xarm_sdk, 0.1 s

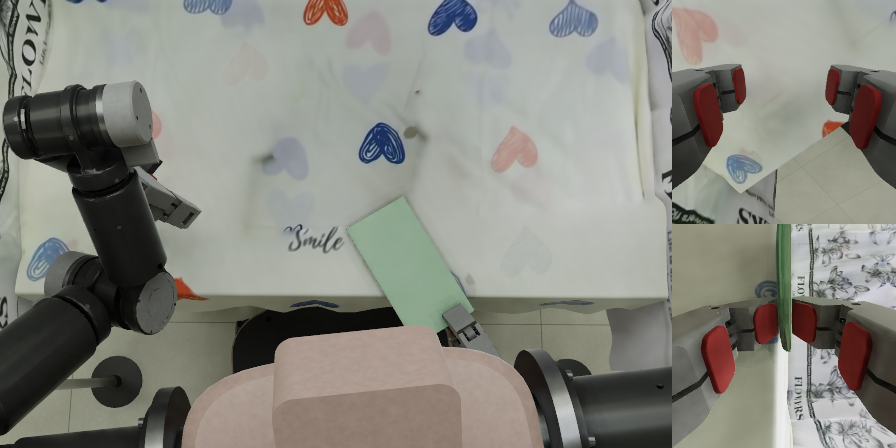R 155 -172 9, 91 41 -4, 4 1 100, 11. L 368 246 98, 8 -8 -99, -75 -67 0, 90. Camera 81 16 1173, 19 -2 -98, -11 -99 0
right.set_servo_cartesian([155.1, -172.3, 8.7, 92.3, -0.7, 114.5])
right.set_gripper_position(91)
left.set_servo_cartesian([367.7, 245.6, 98.1, -179.8, -6.7, -48.3])
left.set_gripper_position(719)

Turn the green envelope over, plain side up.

right.set_servo_cartesian([154.0, -172.7, 8.8, 91.6, -1.0, 114.0])
right.set_gripper_position(223)
left.set_servo_cartesian([367.7, 245.5, 98.1, -179.8, -6.7, -48.3])
left.set_gripper_position(716)
